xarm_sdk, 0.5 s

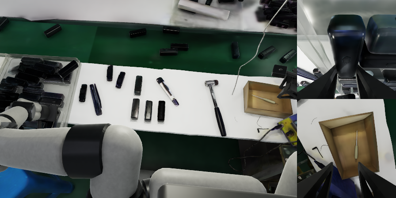R 449 -392 155, 8 19 -98, 95 -33 1, 45. L 306 544 48, 36 -1 -93, 0 100 0, 31. Camera 5 99 878, 44 5 -90, 10 -99 0
right.set_servo_cartesian([449.1, -392.0, 155.1, 179.3, -11.8, 71.2])
right.set_gripper_position(420)
left.set_servo_cartesian([306.3, 543.7, 48.0, -179.7, 21.3, 179.8])
left.set_gripper_position(295)

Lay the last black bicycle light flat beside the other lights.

right.set_servo_cartesian([449.2, -392.3, 155.2, 179.2, -11.7, 71.2])
right.set_gripper_position(428)
left.set_servo_cartesian([306.7, 544.1, 82.8, -179.6, 21.2, 179.9])
left.set_gripper_position(170)
